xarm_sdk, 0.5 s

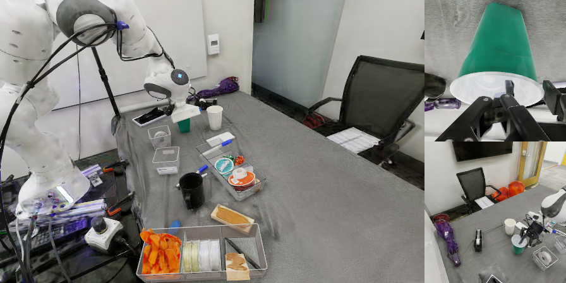R 506 278 114, 4 65 -76, -100 2 -3, 36. Camera 260 -731 621, 33 75 -57, 89 -44 -7
arm.set_servo_cartesian([506.0, 277.8, 113.6, -177.5, 40.8, -89.7])
arm.set_gripper_position(367)

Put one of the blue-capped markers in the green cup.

arm.set_servo_cartesian([493.2, 249.6, 162.2, -181.7, 35.6, -100.0])
arm.set_gripper_position(365)
